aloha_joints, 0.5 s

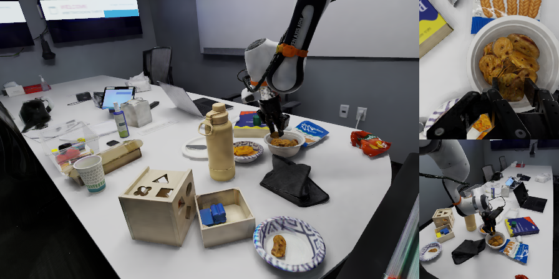R joints -17 33 1 -122 -43 153 -60, 524 -184 96, -5 -31 -95, -99 15 0, 40. Camera 65 546 484, 69 -59 -43, -68 -73 -10
[-0.302, 0.583, 0.015, -2.138, -0.743, 2.667, -1.056, 0.45]

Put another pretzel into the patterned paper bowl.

[-0.296, 0.546, 0.022, -2.179, -0.735, 2.659, -1.045, 0.45]
